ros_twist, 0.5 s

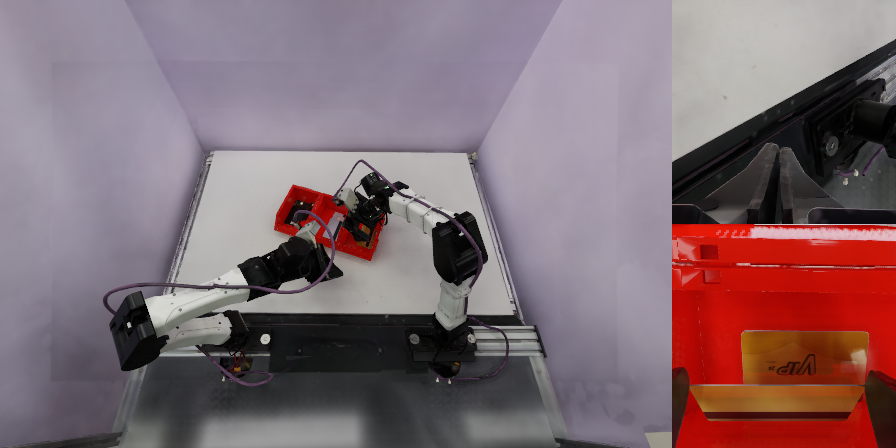R 349 -72 82, 14 47 -87, 94 -33 -3, 84. L 152 5 176, 42 -72 -55, -15 -65 74, 0. Camera -169 13 969, 52 0 -86, 0 -100 0

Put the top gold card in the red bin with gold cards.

right_twist: {linear: {x: 0.001, y: 0.002, z: -0.022}, angular: {x: 0.00, y: -0.01, z: -0.01}}
right_gripper: {position: 0.088}
left_twist: {linear: {x: 0.000, y: 0.000, z: 0.000}, angular: {x: 0.00, y: 0.00, z: 0.00}}
left_gripper: {position: 0.000}
